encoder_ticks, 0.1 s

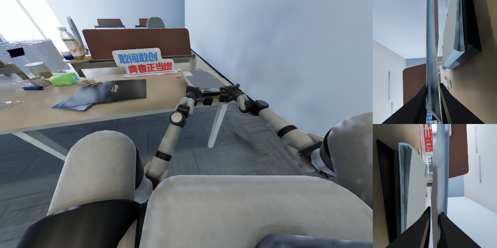R joints -23 38 -18 -91 -41 -24 0, 676 -153 75, 80 60 2, 3 -7 100, 8. L joints 3 7 -21 -125 -89 -1 -30, 624 1 90, 92 -38 -5, -2 6 -100, 15. Torso joints 409. Base. Camera 64 62 383, 69 0 -72, 0 -100 0
1784,2484,1843,1018,1577,1777,2045,8,2086,2128,1808,631,1039,2036,1704,15,409,0,0,2048

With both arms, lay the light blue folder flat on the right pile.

1784,2484,1843,1018,1577,1777,2045,0,2086,2128,1808,631,1039,2036,1704,0,409,7,-7,2039
